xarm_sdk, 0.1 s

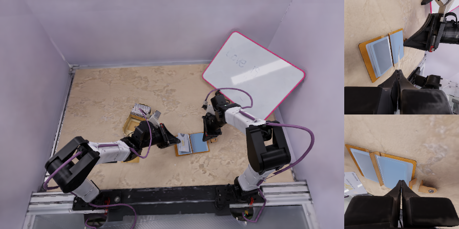R 259 -182 26, 6 38 -92, 9 -92 -37, 0. L 235 -49 77, 38 -80 -47, -2 -51 86, 1. Camera -86 -27 938, 47 0 -88, -4 -100 -2
right.set_servo_cartesian([259.1, -181.6, 25.6, -157.9, -5.1, 3.8])
right.set_gripper_position(0)
left.set_servo_cartesian([235.2, -49.2, 76.9, 118.6, -12.2, 18.6])
left.set_gripper_position(5)

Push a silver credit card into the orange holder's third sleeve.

right.set_servo_cartesian([259.3, -181.7, 20.7, -157.8, -5.2, 3.7])
left.set_servo_cartesian([241.5, -56.8, 63.6, 116.6, -9.5, 23.0])
left.set_gripper_position(0)
